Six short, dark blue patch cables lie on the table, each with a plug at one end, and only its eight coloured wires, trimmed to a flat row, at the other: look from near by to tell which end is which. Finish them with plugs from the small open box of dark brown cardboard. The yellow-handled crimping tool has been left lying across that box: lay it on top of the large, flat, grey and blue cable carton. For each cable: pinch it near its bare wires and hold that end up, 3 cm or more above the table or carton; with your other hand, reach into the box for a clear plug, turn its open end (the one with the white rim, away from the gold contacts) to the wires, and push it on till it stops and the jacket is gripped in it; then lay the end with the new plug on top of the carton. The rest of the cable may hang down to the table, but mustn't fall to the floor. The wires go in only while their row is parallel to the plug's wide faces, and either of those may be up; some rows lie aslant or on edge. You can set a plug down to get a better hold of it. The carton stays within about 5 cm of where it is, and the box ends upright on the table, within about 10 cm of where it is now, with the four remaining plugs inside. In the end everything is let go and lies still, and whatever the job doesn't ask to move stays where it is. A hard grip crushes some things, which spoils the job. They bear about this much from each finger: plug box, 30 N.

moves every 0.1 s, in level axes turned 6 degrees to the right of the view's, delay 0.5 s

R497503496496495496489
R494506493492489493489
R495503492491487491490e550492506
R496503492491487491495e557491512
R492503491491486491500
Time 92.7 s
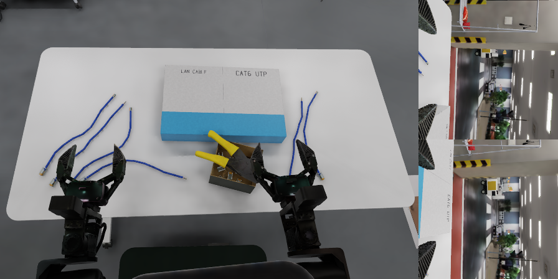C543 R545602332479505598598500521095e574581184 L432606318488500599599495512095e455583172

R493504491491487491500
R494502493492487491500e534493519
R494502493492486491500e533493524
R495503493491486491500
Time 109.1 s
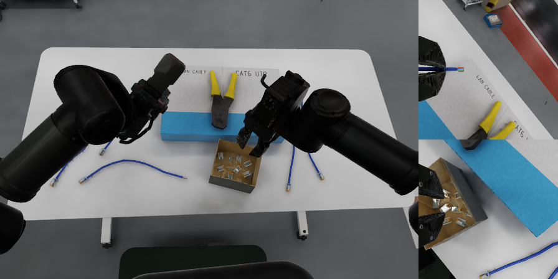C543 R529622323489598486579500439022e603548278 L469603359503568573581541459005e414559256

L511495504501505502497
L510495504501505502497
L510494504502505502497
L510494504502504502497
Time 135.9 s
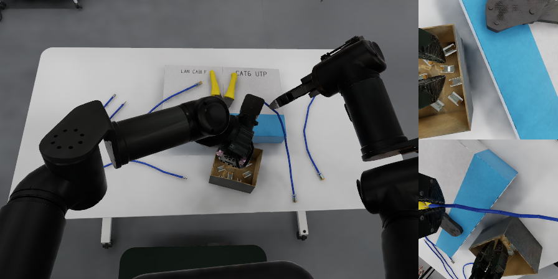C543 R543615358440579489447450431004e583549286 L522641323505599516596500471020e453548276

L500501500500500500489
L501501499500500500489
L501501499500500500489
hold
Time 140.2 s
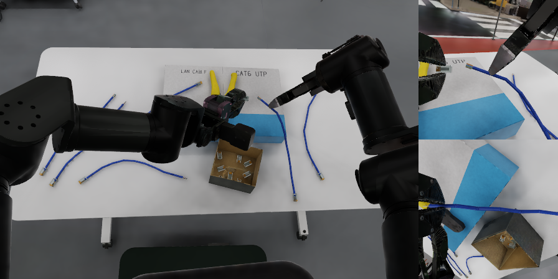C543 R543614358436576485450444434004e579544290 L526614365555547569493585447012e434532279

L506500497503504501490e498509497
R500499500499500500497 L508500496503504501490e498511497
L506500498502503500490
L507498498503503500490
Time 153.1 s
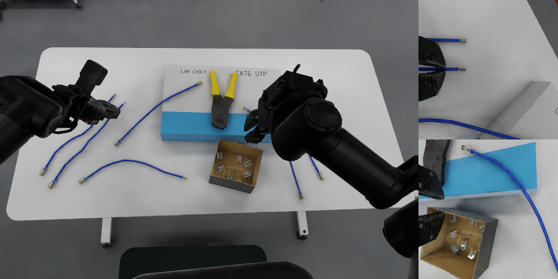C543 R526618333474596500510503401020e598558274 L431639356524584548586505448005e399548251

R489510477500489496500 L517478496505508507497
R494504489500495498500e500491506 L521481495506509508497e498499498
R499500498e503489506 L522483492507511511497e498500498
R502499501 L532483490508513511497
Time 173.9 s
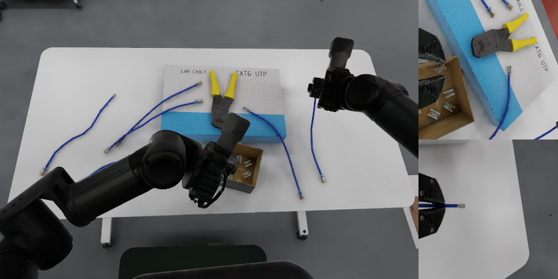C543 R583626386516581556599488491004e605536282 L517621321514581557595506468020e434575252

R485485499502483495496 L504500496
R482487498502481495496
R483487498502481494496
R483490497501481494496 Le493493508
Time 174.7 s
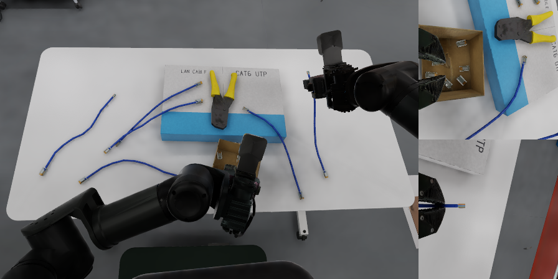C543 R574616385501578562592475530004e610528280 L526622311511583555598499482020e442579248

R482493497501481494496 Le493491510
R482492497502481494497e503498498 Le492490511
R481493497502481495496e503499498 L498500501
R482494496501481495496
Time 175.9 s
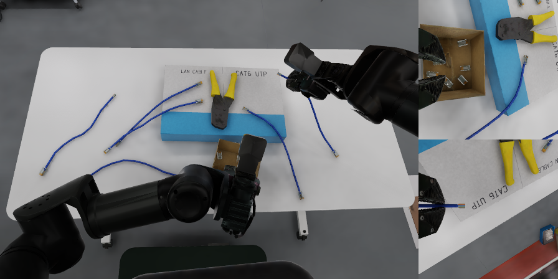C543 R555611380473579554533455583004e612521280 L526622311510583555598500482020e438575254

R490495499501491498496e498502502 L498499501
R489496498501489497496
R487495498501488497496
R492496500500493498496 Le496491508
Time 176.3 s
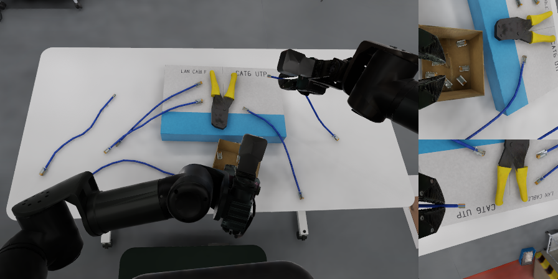C543 R548609378466582547506452588004e611520281 L526623310511583554598499482020e438573255

R494496500500494498496 Le496490510
R492496499501492498496
R490495499501491498496
R491496498501491497496
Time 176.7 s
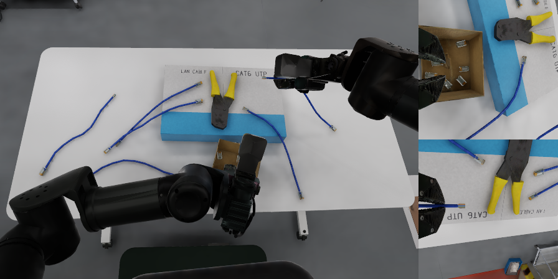C543 R544608377463583542491451587004e609519282 L526622311511583555598500482020e437571257

R492496499501493498496
R495497500500497499496 Le498491508
R498497501 Le498492507
R497497500
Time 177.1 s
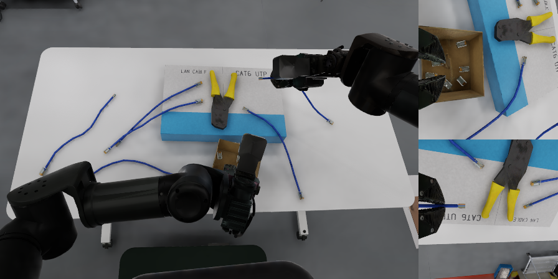C543 R542608377462584539481452586004e608519283 L526622311510583555598500482020e436569259

R497497500
R497497500
R498498499
hold
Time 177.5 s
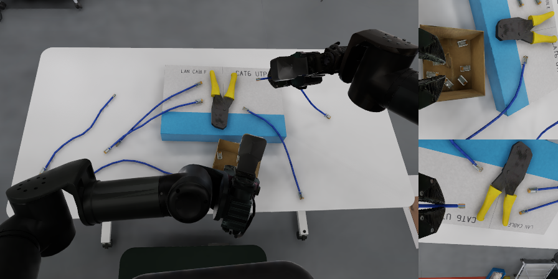C543 R541607377462585537476452584004e607518284 L526622311511583555598500482020e435568260

hold
hold
hold
L502510509
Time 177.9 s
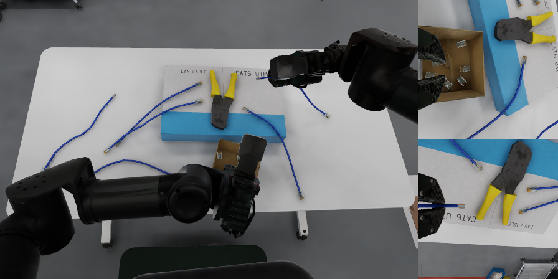C543 R541607377462584537475452584004e607518284 L526622311511583555598500482020e435568260

L502520517
L501528521
L502531521
L501522513
L500522513
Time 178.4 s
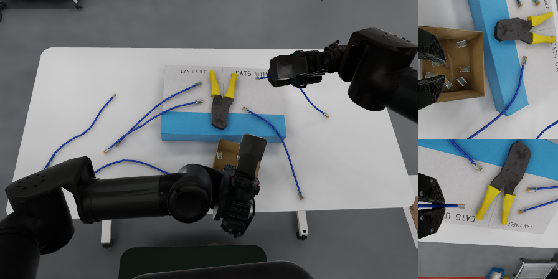C543 R541607377462584537475452584004e607518284 L526623312511583555598499481020e436568261

L504526517
L501521513
L499513507
L501509505
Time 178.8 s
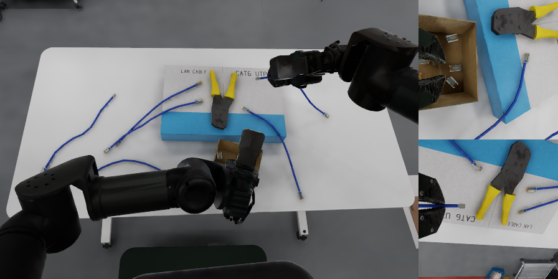C543 R541607377462584537475452584004e607518284 L527634319511583555598499482020e439568261

L501510506
L502510506
L501507503500501500480
L500503500500501500480
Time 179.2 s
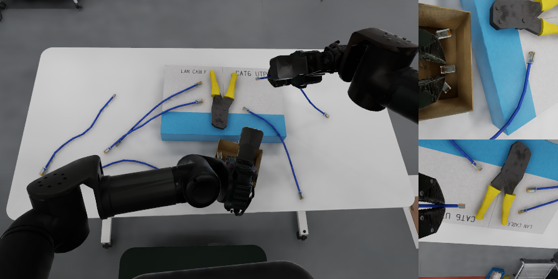C543 R541607377462584537475452584004e607518284 L528641324511583555598499482020e443568262

L499501500500500501487
L499501500500500501489
L499501500500500500489
L499501499500500500489
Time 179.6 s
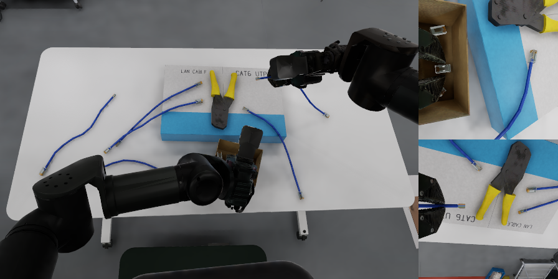C543 R541607377462584537475452584004e607518284 L529644326511583555598499481014e444568262

hold
hold
L498488492
L497475485
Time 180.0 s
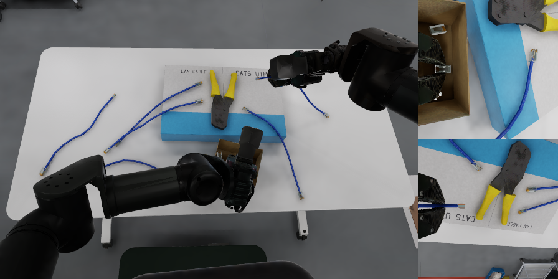C543 R541607377462584537475452584004e607518284 L529644326511583555598499481012e444568262

L500471485
L500469486
L498467485
L499469486
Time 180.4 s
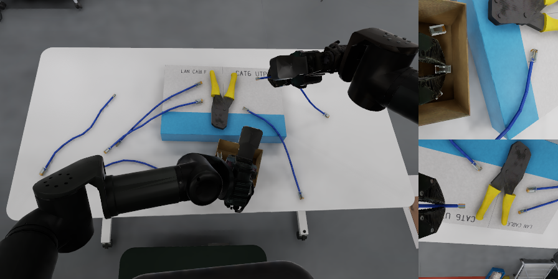C543 R541607377462584537475452584004e607518284 L528643325510583555598500482012e443568262

L499468489501502499490
L497465489502503500490
L498469494503503500490
L499482512505509500490e488480512
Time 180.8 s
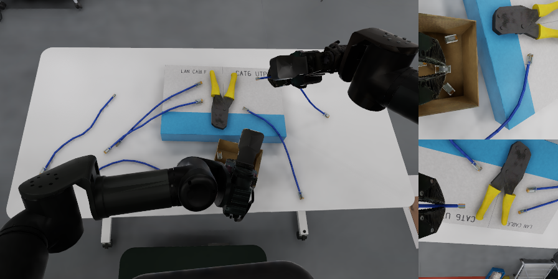C543 R541607377462584537475452584004e607518284 L526632318510583554598500482012e438567261

L497490530508515501490e485473516
L492492541510517504490
L493494540510517504490
L493494540510516503490
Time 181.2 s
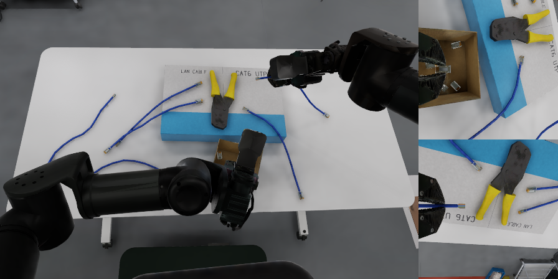C543 R541607377462584537475452584004e607518284 L525620313512582555598501478012e434564263

L492495539510516503490
L493495539510517504490
L492495539509517504490
L493496524506509502490
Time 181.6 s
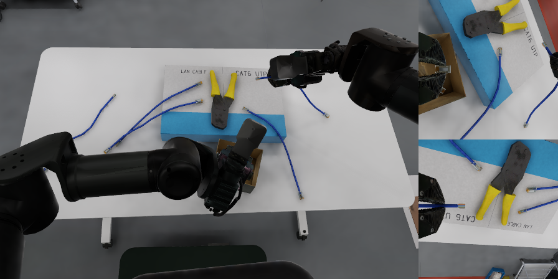C543 R541607377462584537475452584004e607518284 L525618326524576560589507456012e429555267

L493496525506509502490e496494501
L498497529507515503490
L492495539509515503490
L492494540510516503490
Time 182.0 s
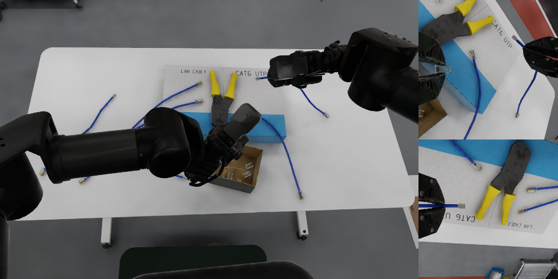C543 R541607377462584537475452584004e607518284 L524616340538569562575517436012e425548270

L493499523506509502490
L494498524506509502490
L499496529507515502490
L494497525505509502490
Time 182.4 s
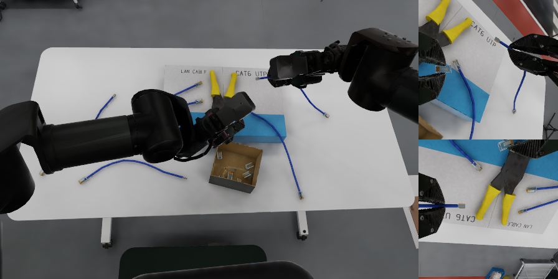C543 R541607377462584537475452584004e607518284 L523614352547563561561526425012e424544272

L494497521505507502490
L500497520506511502490
L496497524506509502490
L496499516503505501490
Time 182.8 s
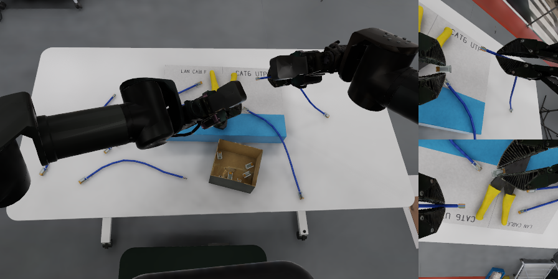C543 R541607377462584537475452584004e607518284 L521614362557559557545535418012e425541273

L503498509502504501490
L509497506502504501490
L510496505502504500490e510506501
L508496505502503500490e508506500
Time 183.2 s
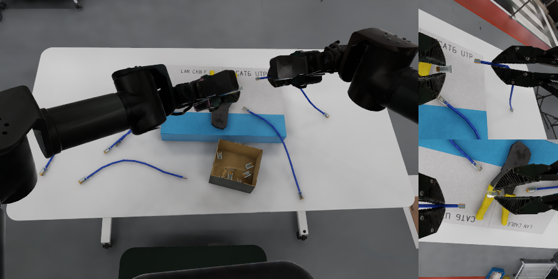C543 R541607377462584537475452584004e607518284 L520613371562557554534543416012e428540275

L508496505501502499490
L509495504501503500490
L507496505502502500490
L506496504502502500490
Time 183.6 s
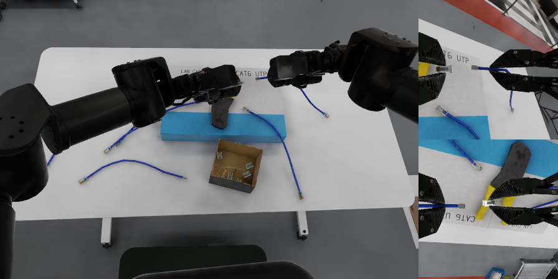C543 R541607377462584537475452584004e607518284 L522612373564556552528546416012e432541276

L504497502
L502498500
L502498500
L502498500
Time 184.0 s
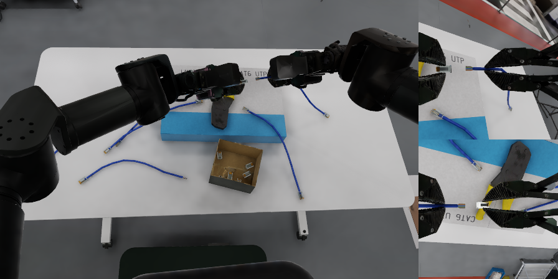C543 R541607377462584537475452584004e607518284 L524611375566555551526547416012e435542276

L502498500
L501499500
hold
hold
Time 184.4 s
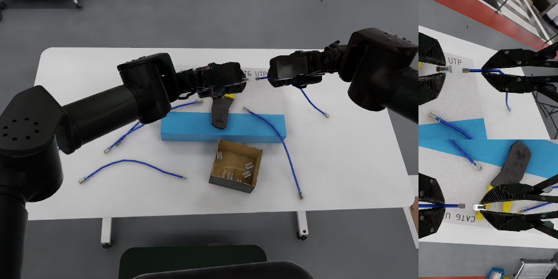C543 R541607377461584537475452584004e607518284 L525611376566555550524548416012e436542277

hold
L503498499
L505496498
L507495498499499500490
L506495498
L504496499
L502498500
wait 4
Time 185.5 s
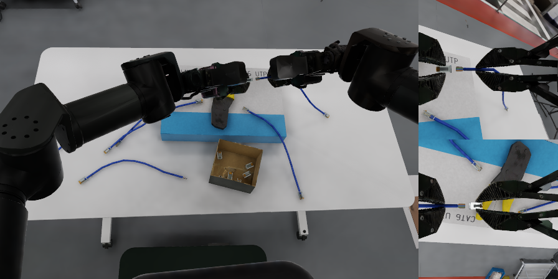C543 R541607377461584537475452584004e607518284 L527609375566556550525547415012e437541277

L501499502
L503499502
L503499501
L503499500
L503499501
L504499501
L505499501
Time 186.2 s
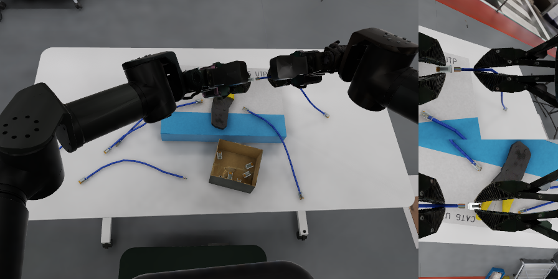C543 R541607377461584537475452584004e607518284 L528609375566555551525547415012e437541277

L506498500
L507497500498500499490
L506498501496501499490
L506498502495502498490
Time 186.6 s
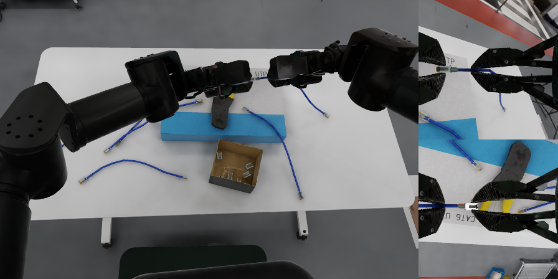C543 R541606377462584537475452584004e607518284 L529609375566556551525547415012e438541277

L506498502495502497490
L505499502502501497490
L505499501509500497490
R498501498 L505499499510498500490
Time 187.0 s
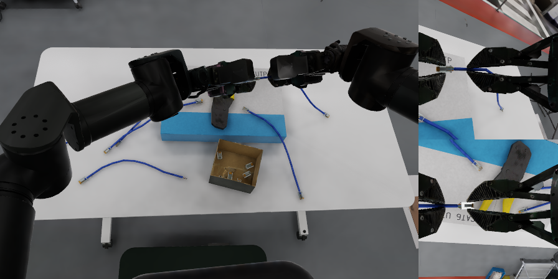C543 R541606377462584537475452584004e607518284 L532608375567557549525544414012e441541278

R498501498 L506499499509497502490
R497501498 L507498498502497504490e500502499
R497501498 L506497498496498506490e506496502
R497500499 L508495500495500501490
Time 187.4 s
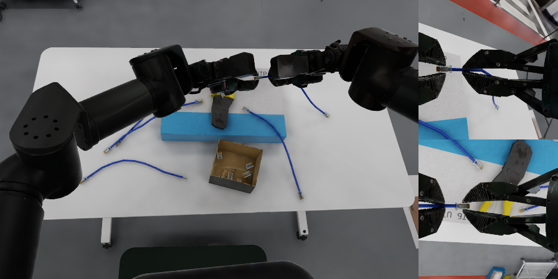C543 R541606378462584538476451584004e607518284 L534608377569553549525546415012e443542278

R497499499 L510494500496503497490
R497499498 L511494500498503496490
R496499498 L513494500500502496490
R495500497 L514494500501501497490
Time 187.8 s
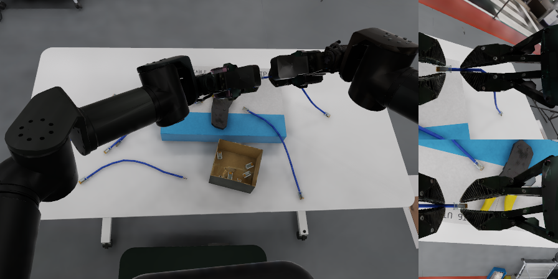C543 R541607377462585538476452584004e607518284 L534608376563556554526550417012e442543277

R493500497 L514493499
R491499496 L500500500500500500490
R490499496 L500500500
R491499496
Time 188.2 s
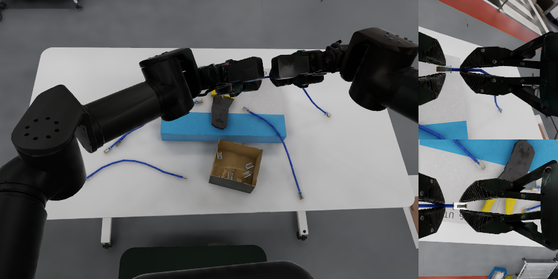C543 R543607378463585538476452584004e607518284 L536608377566556550526546415012e445542278

R491499496 L502499500
R491499496 L502499500
R491499496 L502499500
R491499496 L499498499
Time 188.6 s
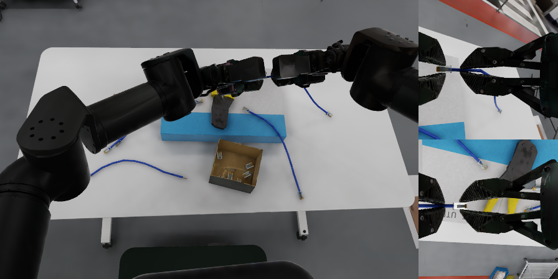C543 R543607378463585538476452584004e607518284 L536608377566556550526546415012e446543278

R491499496 L497496498
R492499496 L500498499501500500514
R495499498 L506499502501500500510
R495500498 L501499500501500500508
L492500497
R503499502 L483500495
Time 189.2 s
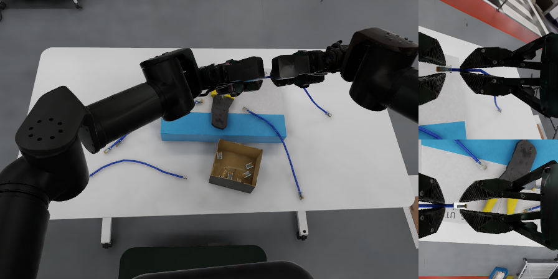C543 R542607378463585538476452584004e607518284 L535608377566557550526546415012e446543278

R502499502 L481499493
R502500501 L473500491
L467501489
L472502490
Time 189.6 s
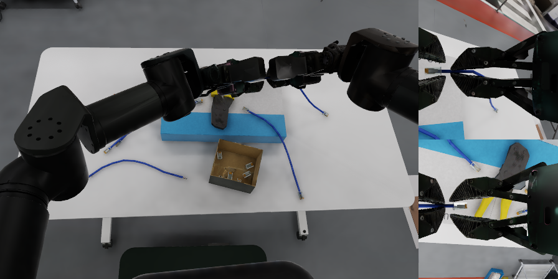C543 R540607376461585537475452584004e607518284 L535607377566556551526546415021e443542278

R500505500498504504496 L474506492499500500500e477507490
R499511499496507507497 L471509492498499499500e478509488
R500516498495509507497 L464512493498497499500
R499511498497506505497 L477507495
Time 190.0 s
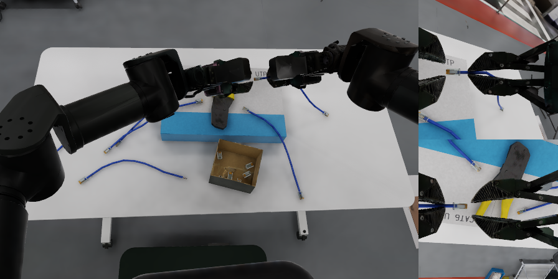C543 R540607377461584537475452584004e607519284 L525607374565556551526547416021e433542276

R498510498497506505496 L478507495497496500500
R497512498496508507497 L472510494494493499500
R498516497495509507496 L463512495494491499500
R499512498496505505496 L477508496496494499500
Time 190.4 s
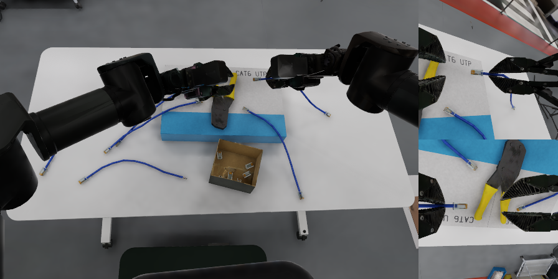C543 R540610377458583537486454588004e607521284 L512610372564556552528545415021e424543272

R498513498497505505496 L478507496496494499500
R498517499496507506497 L472508495495492499500
R497522496495507506497 L462512496494490500500
R498515498497505504497 L477508496495494499500e491506490
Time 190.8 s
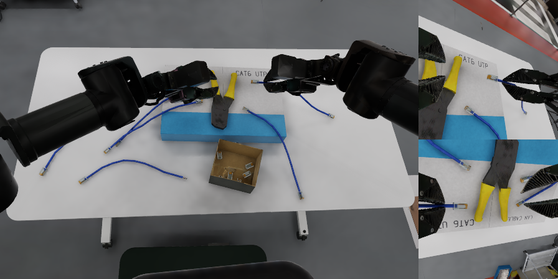C543 R539615376455581537499458591004e607524283 L501613370560559554536540416021e417543268

R498515498499502502497 L478507496495494499500e491506490
R498518500499501501497 L472509495494492498500
R498523498499501501497 L463511496494490499500
R498516499e496513499 L475508497496493500500
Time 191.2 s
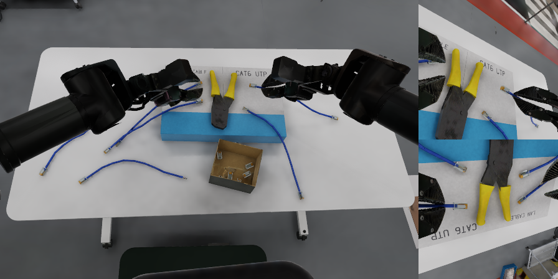C543 R539621375452579537511463592004e606528283 L489616369555562556546534418021e412544265

R499507498 L477507496496493500500
L472508495495492499500
L463511495494490499500
L475508497495493499500
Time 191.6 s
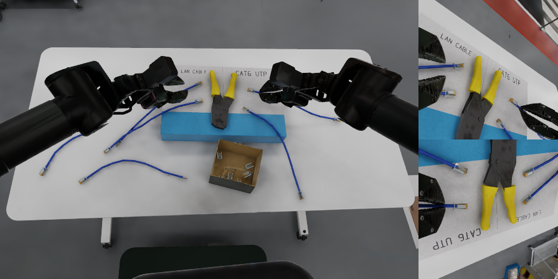C543 R538627375451579538514464592004e604532283 L478619368549566557555527421021e408545261

L475508497495493499500
L470509496494492499500
L461512496494490500500
L474508497496493500500e496505493
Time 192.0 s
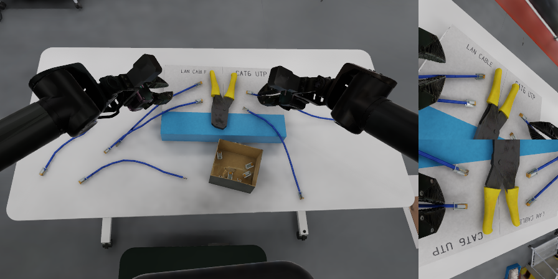C543 R538629375451579538514465592004e603534283 L467622367544569557564521426021e404544258

L475508497496493500500e497505494
L471509496494491498500
L461511496493490499500
L473508497496493500500
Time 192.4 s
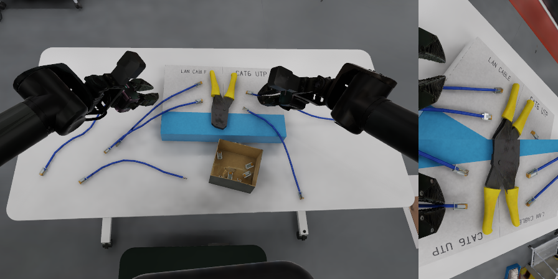C543 R538629375451579537514465593004e603534283 L455626365538573557572515432021e402544256

L475508497496493500500
L470510496495492499500
L464511496494491499500
L473508496496493499500
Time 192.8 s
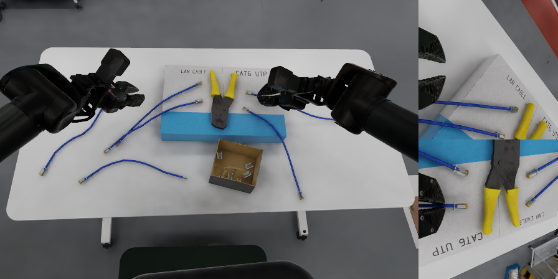C543 R538629375451579537514465593004e603534283 L444629364533577555580509440021e401545255

L479506497497495500500
L481506497497496500500
L481506497497496500500
L485504499498497499500
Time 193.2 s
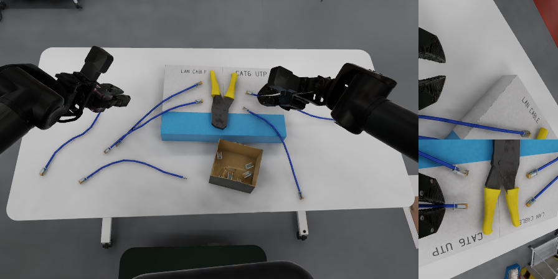C543 R538629375451579537514465593004e603534283 L432633363527580553586505449021e400544254

L489503499498498499500
L491502499499498500500
L493502499
L493503499499498500500
